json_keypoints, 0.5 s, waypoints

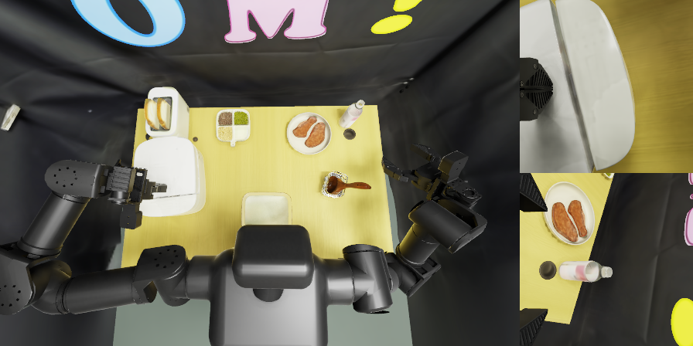R 374 -437 266, 73 34 -59, 40 -91 -2, 108. L 253 382 217, 15 -3 -99, 16 99 0, 0. Camera 152 7 1029, 19 2 -98, 0 -100 -2
{"right": {"points": [286.1, -477.9, 336.7, 348.3, -378.7, 267.6, 399.9, -495.6, 264.5]}, "left": {"points": [235.8, 385.4, 335.5, 254.8, 392.2, 216.8, 251.6, 372.5, 216.8]}}

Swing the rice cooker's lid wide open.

{"left": {"points": [216.5, 384.2, 350.1, 234.8, 391.3, 231.3, 231.4, 371.6, 231.3]}}
